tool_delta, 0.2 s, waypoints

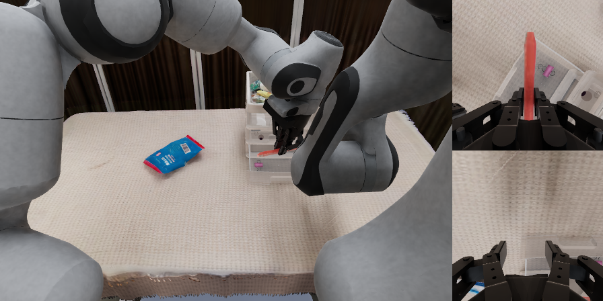R 242 590 553, 2 93 36, -100 1 2, 50. L 140 551 631, -20 98 7, -49 -17 85, 13. Camera 675, -2 66 75, 100 3 0

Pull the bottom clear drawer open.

R506493496499503501500 L496505503498500500487
